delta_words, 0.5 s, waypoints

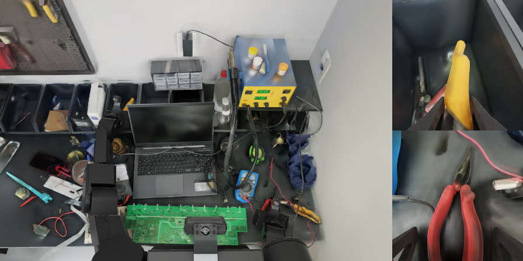R 293 1162 261, 15 77 62, 97 -1 -23, 83. L -333 1089 699, 13 64 76, 98 1 -18, 28. Camera 1180, 0 87 49, 100 0 0

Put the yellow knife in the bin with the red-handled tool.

R left 2 tipleft 1 open 1 L right 6 down 44 away 9 tipnear 6 cw 1 tipleft 1 close 17
